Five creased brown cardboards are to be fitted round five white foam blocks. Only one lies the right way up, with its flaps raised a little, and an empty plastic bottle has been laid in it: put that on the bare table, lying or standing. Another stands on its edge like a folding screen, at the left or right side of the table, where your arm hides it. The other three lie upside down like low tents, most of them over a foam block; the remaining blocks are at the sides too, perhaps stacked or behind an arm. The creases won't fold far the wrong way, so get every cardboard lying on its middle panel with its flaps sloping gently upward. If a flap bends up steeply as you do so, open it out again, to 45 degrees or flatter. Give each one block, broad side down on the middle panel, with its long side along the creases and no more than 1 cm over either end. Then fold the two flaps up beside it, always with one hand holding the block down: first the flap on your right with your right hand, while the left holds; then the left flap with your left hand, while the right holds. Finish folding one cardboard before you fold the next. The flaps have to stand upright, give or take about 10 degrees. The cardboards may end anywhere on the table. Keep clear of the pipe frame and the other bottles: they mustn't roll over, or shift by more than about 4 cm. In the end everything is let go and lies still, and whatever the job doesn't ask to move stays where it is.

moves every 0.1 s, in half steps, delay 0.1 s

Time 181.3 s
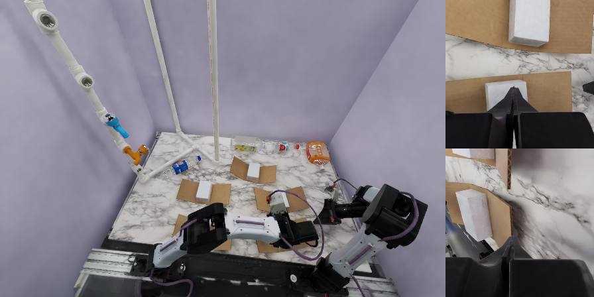C547 R602702328428565524569572510000 L562694327521562576591460508000

L526500461477508472500
L524498463481506476500
L522498465483508478500
L523496467484508480500
L519496468484508480500
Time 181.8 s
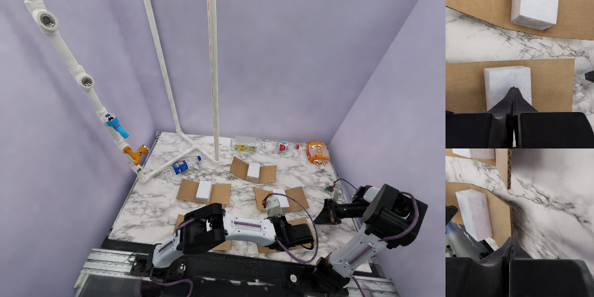C547 R602702328428565524569572510000 L562698323526567570588454511000

L519494470484506480500
L519490472486506481500
L519486476488506483500
L520484480490506485500
L518484482492506487500
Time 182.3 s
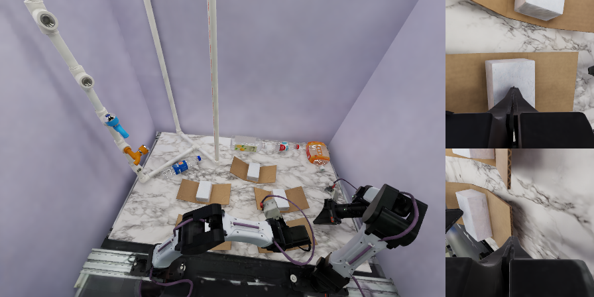C547 R602702328428565524569572510000 L562700321529568567586451513000

L516484484493506489500
L516484484493506489500
L514484484493506491500
L511488489495504492500
L505496493
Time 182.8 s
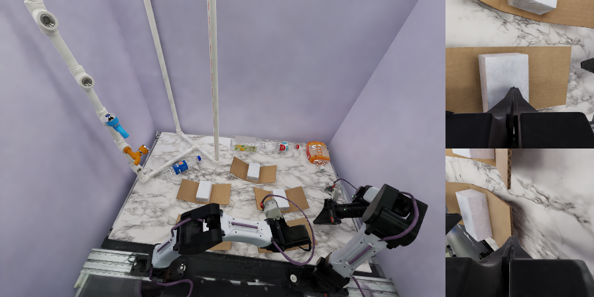C547 R602702328428565524569572510000 L564698319534569564584447513000

L500504498
L498506500
L498504502
L498504502
L498504502
L498504502
L498504502
L498504502
L498504502
L498502502
L498502502
L498502502
L498502502
L498502502
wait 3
R504506500 L500508502
R506512499 L500514502
R504520498 L502522502502500504500
